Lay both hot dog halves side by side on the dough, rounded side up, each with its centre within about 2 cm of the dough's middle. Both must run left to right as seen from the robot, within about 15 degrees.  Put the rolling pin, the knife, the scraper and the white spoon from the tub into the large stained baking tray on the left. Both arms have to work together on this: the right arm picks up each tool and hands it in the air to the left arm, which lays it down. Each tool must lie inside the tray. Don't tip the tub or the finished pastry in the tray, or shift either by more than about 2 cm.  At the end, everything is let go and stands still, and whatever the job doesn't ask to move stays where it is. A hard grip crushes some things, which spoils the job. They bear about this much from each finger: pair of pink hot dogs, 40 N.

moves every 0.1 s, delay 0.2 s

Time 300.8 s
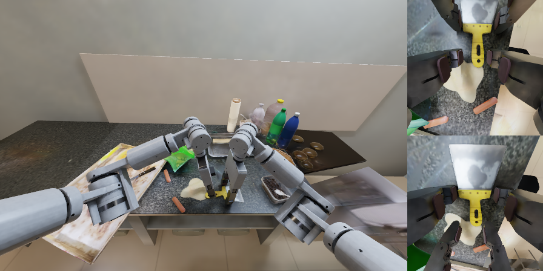C537 R538692360494600501507501400101e596619307 L517684360524597502511500401066e425601315 E500537

hold
hold
L500501500500500500506
hold
hold
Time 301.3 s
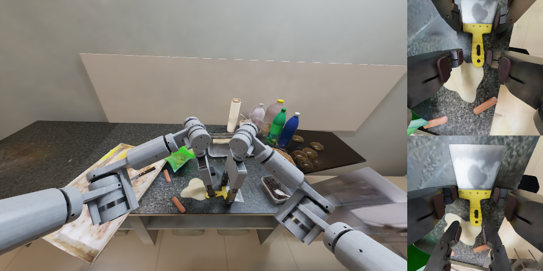C537 R538692360494600501507501400101e596619307 L517684360524597502511500401068e425601315 E500537

hold
hold
hold
hold
hold
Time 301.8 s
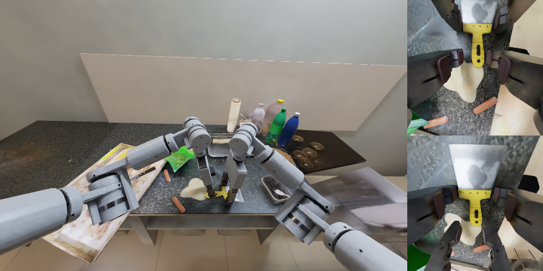C537 R538692360494600501507501400101e596619307 L517684360524597502511500401071e425601315 E500537

hold
hold
hold
L500500500500500500506
hold
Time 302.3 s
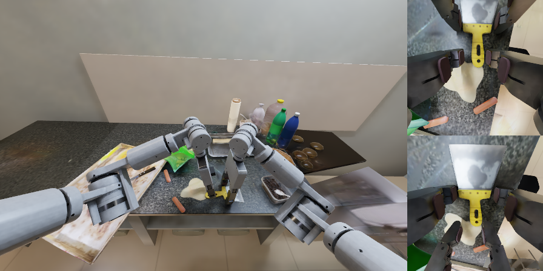C537 R538692360494600501507501400101e596619307 L517684360524597502511500401072e425601315 E500537

hold
hold
hold
hold
hold
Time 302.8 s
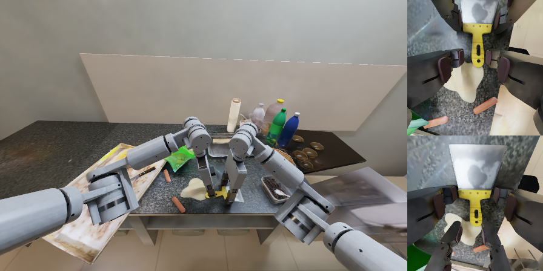C537 R538692360494600501507501400101e596619307 L517684360524597502511500401072e425601315 E500537

hold
L499500500500500500505
hold
hold
L500500500500500500506
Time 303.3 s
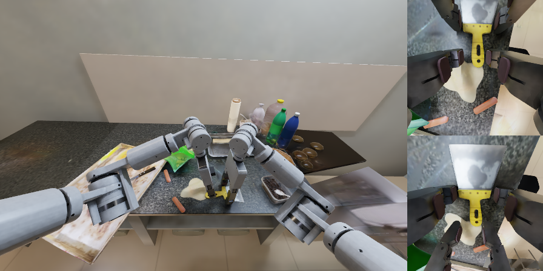C537 R538692360494600501507501400101e596619307 L517684360524597502511500401066e425601315 E500537

hold
hold
hold
hold
hold
